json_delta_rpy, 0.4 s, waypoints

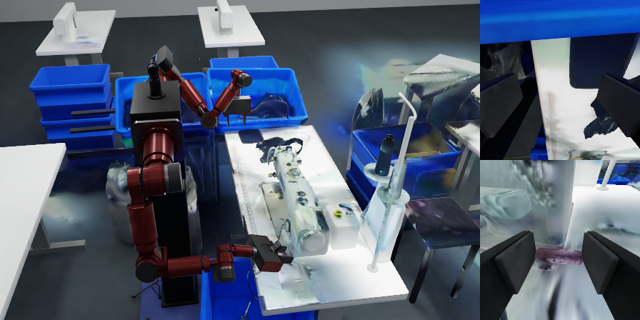R 445 -466 21, 88 20 -43, 22 -98 0, 46. L 373 429 104, -1 -2 -100, 100 2 -1, 78. Camera 116 -1555 1228, 11 82 -56, 99 -14 0

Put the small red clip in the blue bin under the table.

{"right": {"position": {"x": -35.3, "y": -35.5, "z": 30.0}, "rotation": {"roll": -1.8, "pitch": 6.4, "yaw": 2.8}, "grip": 0.50}}
